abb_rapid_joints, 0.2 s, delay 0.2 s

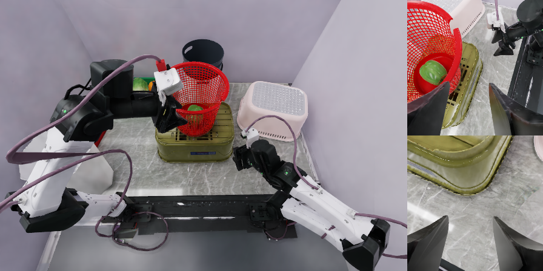R joints 39 42 31 -25 11 9, 206 -167 151, 73 36 -58, 44 -90 -1, 60. L joints -41 75 109 -59 25 15, 201 56 447, 35 -86 -38, -93 -35 -7, 53. Camera -124 7 864, 51 -3 -86, -2 -100 2
T_ROB_R: MoveAbsJ [39.2,42.5,30.7,-25.2,10.8,8.9], vmax, fine, tool0;
T_ROB_R: g_MoveTo 59.9;
T_ROB_L: MoveAbsJ [-41.1,75.0,109.1,-58.9,25.3,15.3], vmax, fine, tool0;
T_ROB_L: g_MoveTo 53.2;

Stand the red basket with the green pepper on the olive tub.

T_ROB_R: g_MoveTo 60.1;
T_ROB_L: MoveAbsJ [-38.9,72.0,102.9,-56.8,24.6,11.4], vmax, fine, tool0;
T_ROB_L: g_MoveTo 53.7;
